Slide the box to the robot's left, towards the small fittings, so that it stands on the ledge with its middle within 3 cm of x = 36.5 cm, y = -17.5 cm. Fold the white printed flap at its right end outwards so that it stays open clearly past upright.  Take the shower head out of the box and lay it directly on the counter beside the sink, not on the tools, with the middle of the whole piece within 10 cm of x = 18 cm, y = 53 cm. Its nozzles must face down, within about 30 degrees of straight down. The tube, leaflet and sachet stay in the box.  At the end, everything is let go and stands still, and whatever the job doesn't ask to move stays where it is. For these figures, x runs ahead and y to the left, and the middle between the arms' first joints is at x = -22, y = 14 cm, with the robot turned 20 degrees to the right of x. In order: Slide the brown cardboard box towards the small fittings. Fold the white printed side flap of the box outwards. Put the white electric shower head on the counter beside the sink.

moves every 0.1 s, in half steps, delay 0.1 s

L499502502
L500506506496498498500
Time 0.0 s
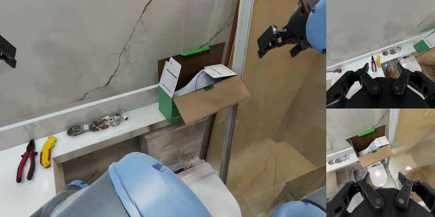C542 R576576380494587548600503508088 L394573364492587549599504509088

L501514513492496499500
L504520523487494499500
L506526533485494500500
L508532544483492500500
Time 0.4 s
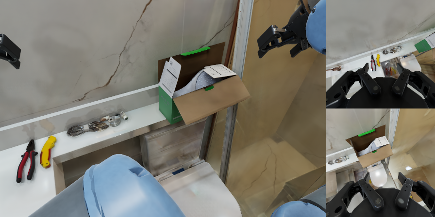C542 R576576380494587548600503508088 L395576366492589544599503512088

L514540555481490503500
L523546565480488507500
L536550577480488511500
L547554586483486515500
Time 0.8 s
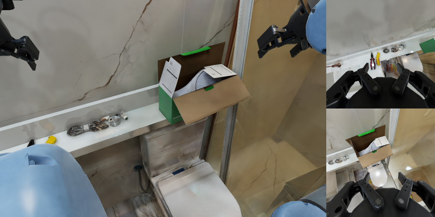C542 R576576380494587548600503508088 L398584376487594532598508518088

L565558595487486521500
L584560601492486525500
L607562604497488529500
L629564602503488529500
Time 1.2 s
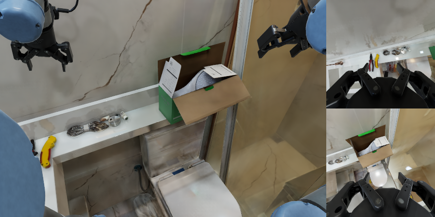C542 R576576380494587548600503508088 L410594393472593523594522525088

L649564595511490531500
L669564584518492531500
L686564569524496531500
L699562553529498529500
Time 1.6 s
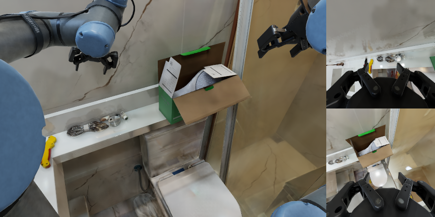C542 R576576380494587548600503508088 L438606410453584527587538533088

L702560534533502524500
L703556516537504520500
L698552496537506515500
L686548483538506513500
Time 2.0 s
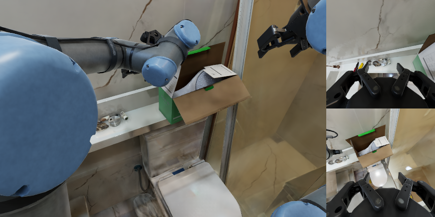C542 R576576380494587548600503508088 L474617415442569544581543540088

L667542471535508510500
L644536465532508506500
L618528466525508502500
L587522473519506501500
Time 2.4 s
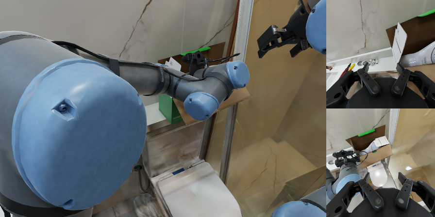C542 R576576380494587548600503508088 L504625410441554560581538545088

L552514482511504500500
L523506492
L506500500
hold
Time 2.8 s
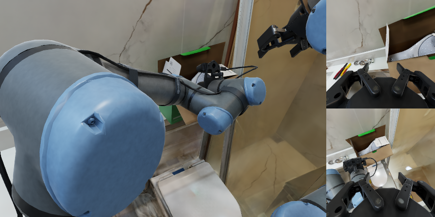C542 R576576380494587548600503508088 L512627407442550564582535546088

hold
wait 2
R500500500500500500460 L502504512502500501460
R500500500500500500460 L502506522502500501460
R500500500500500500460 L502508533502500501460
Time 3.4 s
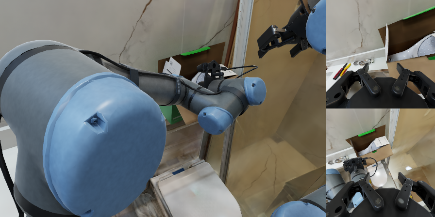C542 R576576380494587548600503508080 L513627408442550565582535546080

R500500500500500500460 L502508533500500500464
R500500500500500500460 L502510533500500500479
R500500500500500500460 L502510531500500500488
R500500500500500500462 L501510530
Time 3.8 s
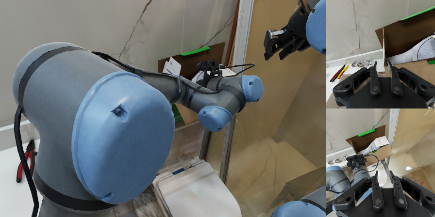C542 R576576380494587548600503508031 L513629414442549565582535546037

R500500500500500500476 L501508529
R500500500500500500491 L495510524
L491510518
L486512514
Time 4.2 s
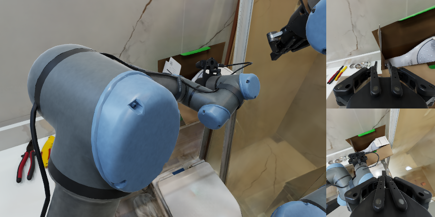C542 R576576380494587548600503508000 L513630419442549565582535546036

L487512512
L488512513
L489510511
L490510509
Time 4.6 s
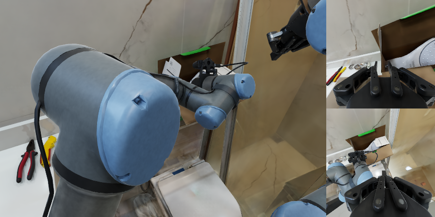C542 R576576380494587548600503508000 L511632421442549565582535546036

L491510507
L491510507
L493508506
L493508506
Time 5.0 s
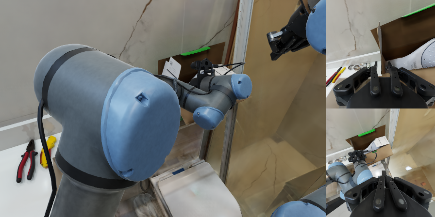C542 R576576380494587548600503508000 L510633422442549565582535546036

L494508504
L493506506
L494506504
L494506504
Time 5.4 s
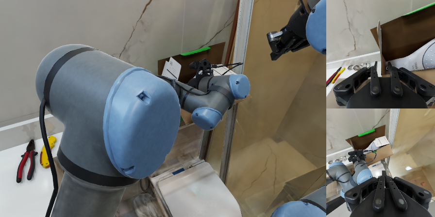C542 R576576380494587548600503508000 L509634423442549565582535546036

L497504503
L495506502
L497506503
L494504504
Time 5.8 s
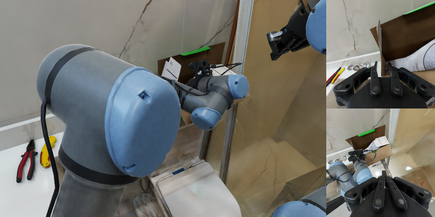C542 R576576380494587548600503508000 L508635424442549565582535546036

L496506505
L496504505
L497506503
L495504502
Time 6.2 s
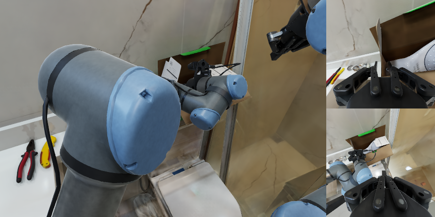C542 R576576380494587548600503508000 L508635425442549565582535546036

L494504504
L495504502
L497504501
hold
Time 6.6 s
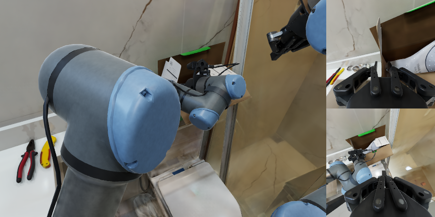C542 R576576380494587548600503508000 L507635425442549565582535546036

hold
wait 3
L500500500500500500465
L500500500500500500465
L500500500500500500466
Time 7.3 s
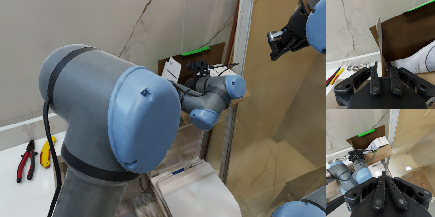C542 R576576380494587548600503508000 L507636425442549565582535546027

L500500500500500500481
L502500501501500498494
L502500501501500498494
L502500501500500500494
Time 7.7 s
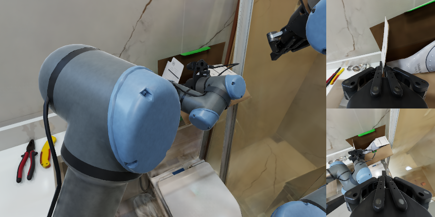C542 R576576380494587548600503508000 L507636425442549565582535546006

hold
hold
hold
hold
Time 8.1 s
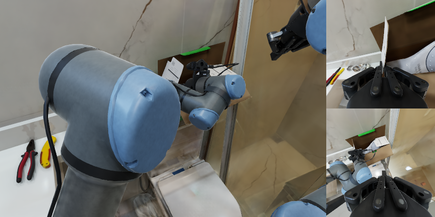C542 R576576380494587548600503508000 L507636425442549565581535546006

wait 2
L501498498
L501494498498500499495
L489494495
L478494495
L468496494
L465496495501502498495
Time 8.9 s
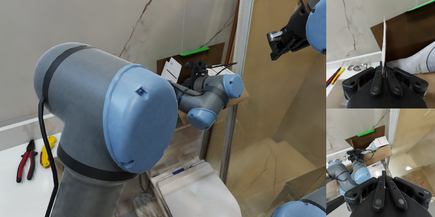C542 R576576380494587548600503508000 L504636425442550565582535546006

L466496493
L465496495
L470496494
L467496495
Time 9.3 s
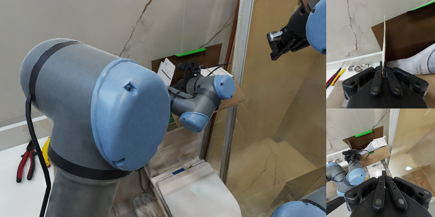C542 R576576380494587548600503508000 L498636424443550565582534545006

L468496494500502500495
L465496495
L465496495
L465496495
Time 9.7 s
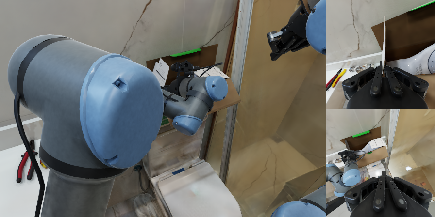C542 R576576380494587548600503508000 L493636423444550566583534544006

L466496493
L470496494500502500495
L468496494
L467496495
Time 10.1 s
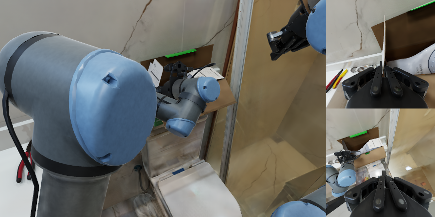C542 R576576380494587548600503508000 L487636421444550566583535544006

L465496495
L467496495502502501495
L468496494
L468496494
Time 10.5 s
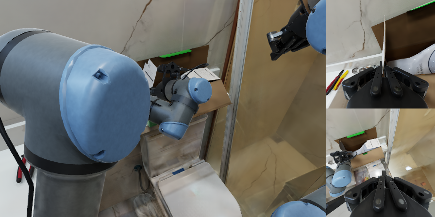C542 R576576380494587548600503508000 L481636421445550567583534543006

L468496494
L478496495
L482496497
L484496498
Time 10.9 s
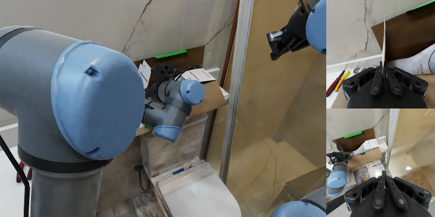C542 R576576380494587548600503508000 L476636420445550567583535543006

L477496497500502500495
L480496496
L480496496
L484496498
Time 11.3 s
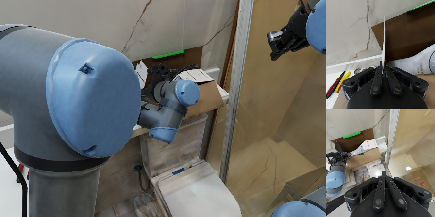C542 R576576380494587548600503508000 L473636419445550567584535542006

L484496498
L486496497
L488496497
L490496498
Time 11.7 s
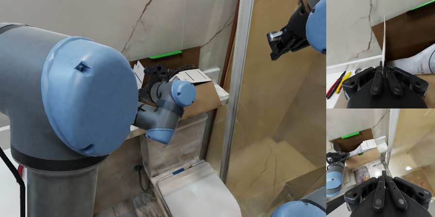C542 R576576380494587548600503508000 L470636418445550567584535542006

L490496498
L490496498
L492496499
L492496499
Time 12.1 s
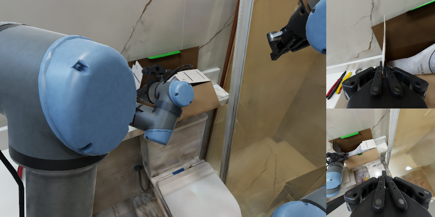C542 R576576380494587548600503508000 L469636418446550567584535542006

L492496499
L492496499
L492496499
L492496499
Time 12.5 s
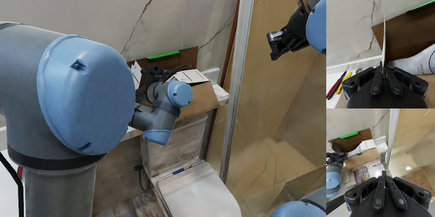C542 R576576380494587548600503508000 L468636418446550567584535542006

L494496500500502500495
L494496500
L494496500
L496496498
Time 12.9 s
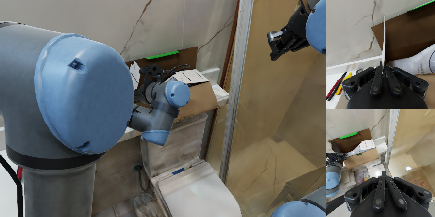C542 R576576380494587548600503508000 L467636418446550568584535541006

L498498499
L498500499
L498502499
hold
hold
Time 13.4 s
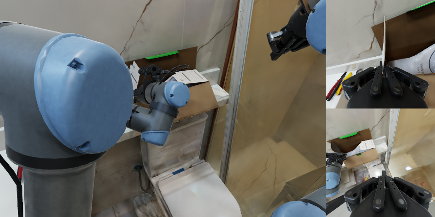C542 R576576380494587548600503508000 L466636418446550568584534541006

hold
hold
hold
L500502500499500502525
L500502500499500502525
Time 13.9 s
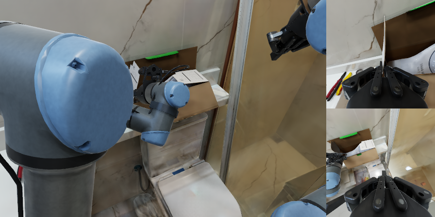C542 R576576380494587548600503508000 L466636418446550568584534541006

L501500498500500500525
L501496498500500500514
L525468471
L549442444
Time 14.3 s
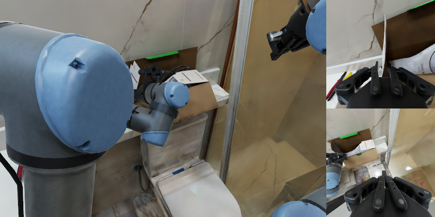C542 R576576380494587548600503508000 L467636417446550568584535541031

L550426436491512505500
L527436449481524510500
L513444458472534515500
L511444457472534515500
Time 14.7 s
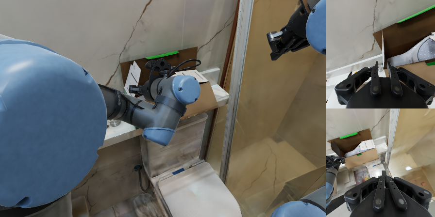C542 R576576380494587548600503508000 L473625407450553568586541531031

L511444457474534515500
L511442457475534514500
L513444458475534514500
L513444458472534515500
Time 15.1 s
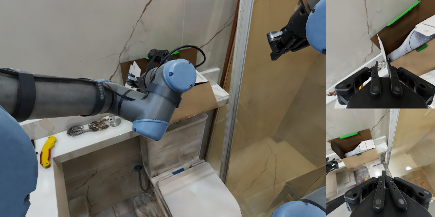C542 R576576380494587548600503508000 L476615400460561569585552504031

L511444457472532515500
L511440457473532513500
L511440457475532514500
L512440460475534514500
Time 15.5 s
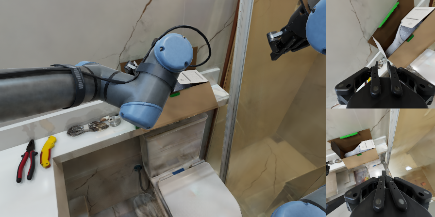C542 R576576380494587548600503508000 L478605392468569565578558477031

L508462475484522508500
L505482489494510504500
hold
hold
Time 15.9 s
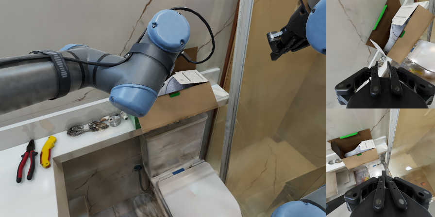C542 R576576380494587548600503508000 L479599387472573562571559462031

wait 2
R498502504
R491504516503496499500
R480512533503490497500
R467520549507484494500
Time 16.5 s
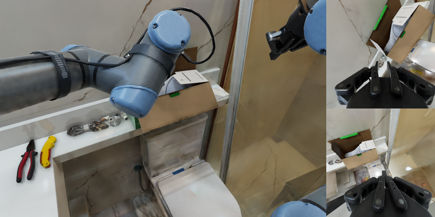C542 R575576382493587549599502510000 L479599387472573562571559463031

R457528564507480492500
R448532574512476492500
R440540584513472490500
R432548587515468489500
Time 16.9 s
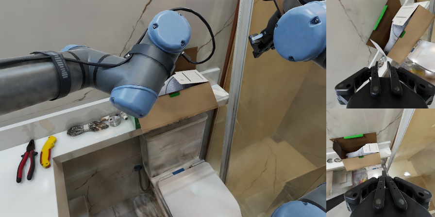C542 R567581393490584553597497523000 L479599387472573562571559463031

R426556591516466487500
R423562589517464485500
R418568585519462486500
R416574578519462484500
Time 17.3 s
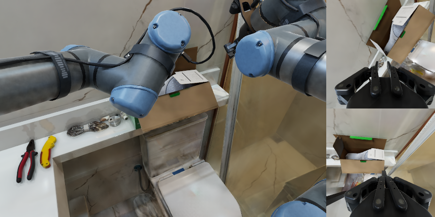C542 R554591410485579559590486542000 L479599387472573562571559463031

R417578572522460483500
R419580562523462481500
R422582553525462482500
R425582541525464482500
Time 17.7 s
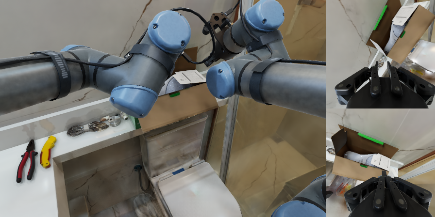C542 R539604423478572565575470559000 L479599387472573562571559463031

R431580532525464482500
R435578521523466481500
R443572513522468483500
R448568505522470483500
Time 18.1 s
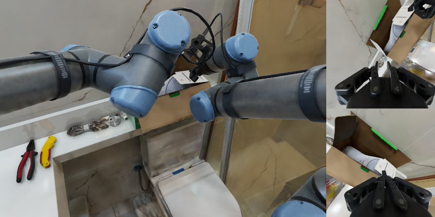C542 R526618428470565570556453568000 L479599387472573562571559463031

R456560502521472485500
R463554496521476485500
R471546492518480488500
R476540490515484489500
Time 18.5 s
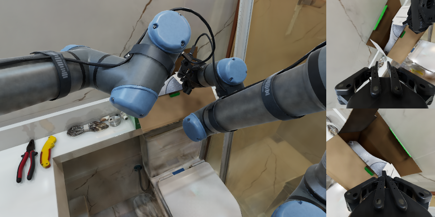C542 R519629428464558573539439568000 L479599387472573562571559463031

R481530492512486492500
R486522492509490493500
R491514494506494496500
R495508496
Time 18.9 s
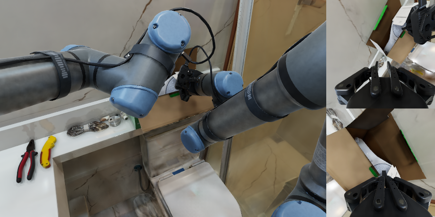C542 R515634427461555574531432566000 L479599387472573562571559463031

hold
hold
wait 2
R503508510
R504514521
